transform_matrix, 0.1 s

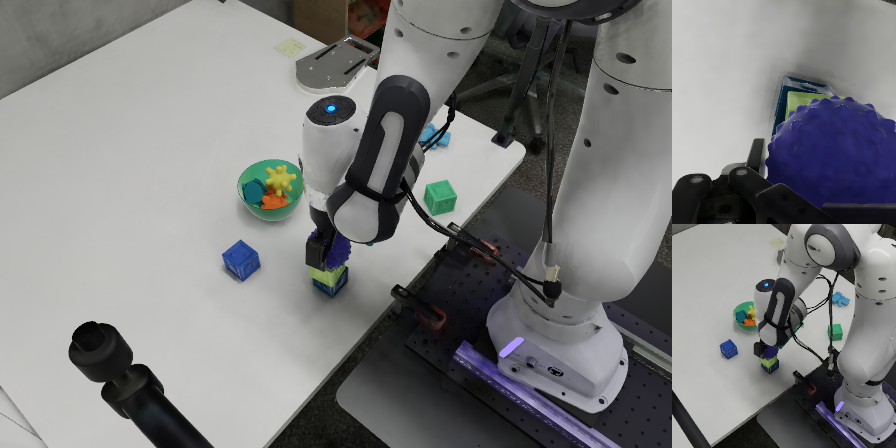R 368 82 139, 0 0 -100, -24 97 0, 87. Camera 2 508 955, 39 -47 -79, -77 -64 0
matrix: -0.971 -0.239 0.002 0.368 -0.239 0.971 0.001 0.082 -0.002 0.000 -1.000 0.139; gripper: 0.087

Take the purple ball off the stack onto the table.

matrix: -0.975 -0.223 0.003 0.370 -0.223 0.975 -0.005 0.084 -0.002 -0.006 -1.000 0.139
